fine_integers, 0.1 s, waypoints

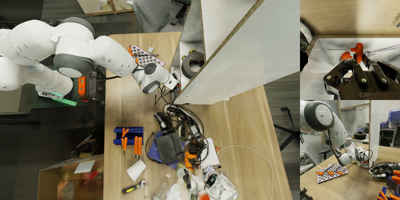R 783 11 58, 58 -2 -81, 4 100 0, 19. Camera 578 -281 947, 0 21 -98, 100 -2 0
78346,1149,5783,488,25212,-154,1875

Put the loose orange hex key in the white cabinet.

78876,1003,4766,323,25207,-149,3229
